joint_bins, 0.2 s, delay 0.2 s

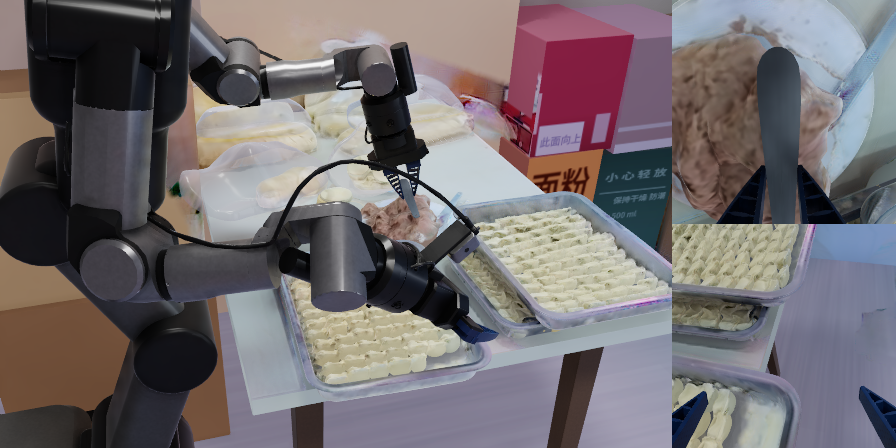R joints 2 -12 -25 -107 133 -58 51, 427 -319 153, 77 21 -60, 23 -97 -5, 101. L joints -47 9 -2 -61 12 81 -2, 518 166 98, 26 -2 -97, 95 -17 26, 19. Camera 27 -1058 769, 23 84 -50, 96 -26 0

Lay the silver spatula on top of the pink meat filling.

128 128 128 128 128 128 128 255 127 128 129 129 129 129 129 150
